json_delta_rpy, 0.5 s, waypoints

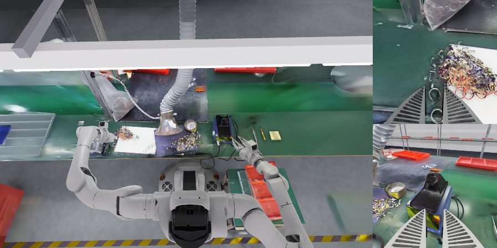R 452 -301 159, 83 31 -47, 35 -94 0, 31. L 534 550 25, 37 2 -93, 5 -100 0, 32. Camera -120 -1 1306, 52 1 -86, 0 -100 -2

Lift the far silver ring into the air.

{"right": {"position": {"x": 0.0, "y": -0.1, "z": 0.0}, "grip": 0.27}, "left": {"position": {"x": 1.6, "y": 0.0, "z": -8.1}, "rotation": {"roll": -0.1, "pitch": -0.2, "yaw": 0.0}, "grip": 0.28}}
